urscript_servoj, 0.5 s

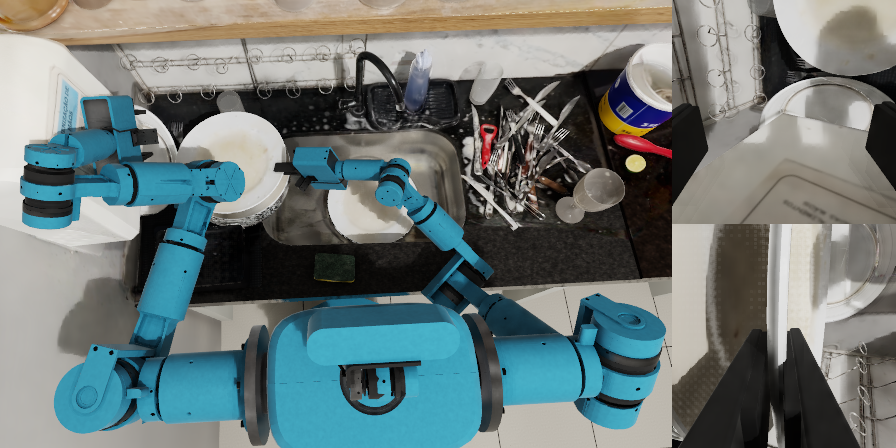R joints 132 -111 50 75 45 -55 63, 488 163 315, 22 91 -34, 9 33 94, 5. L joints -2 106 56 116 72 -142 -16, 461 401 559, 56 0 -83, -83 -1 -56, 72. Camera 19 47 1321, 30 -1 -95, -5 -100 0
servoj([2.3111, -1.9448, 0.8644, 1.3055, 0.7796, -0.9575, 1.1035]) # right
rq_move(238) # right
servoj([-0.0397, 1.8564, 0.9849, 2.0196, 1.2584, -2.4714, -0.2748]) # left
rq_move(0) # left

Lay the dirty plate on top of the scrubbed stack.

servoj([2.3551, -1.9257, 0.7720, 1.2716, 0.7841, -0.9231, 1.1786]) # right
rq_move(255) # right
